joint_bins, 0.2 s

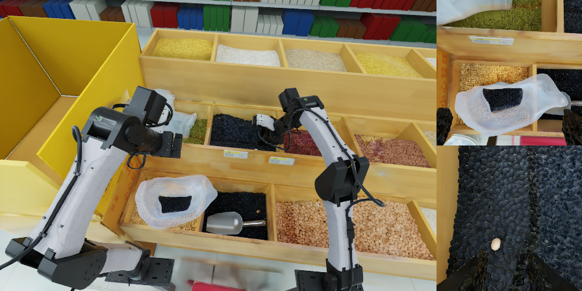R joints 17 135 140 -79 -28 -69, 465 -84 363, 10 52 -85, 99 -4 10, 36. L joints -18 77 100 -84 -7 -15, 275 246 510, 51 -3 -86, -2 -100 3, 94. Camera -97 65 997, 63 3 -78, 7 -100 2

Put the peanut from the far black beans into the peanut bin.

128 129 128 128 128 128 98 128 128 128 128 128 128 255
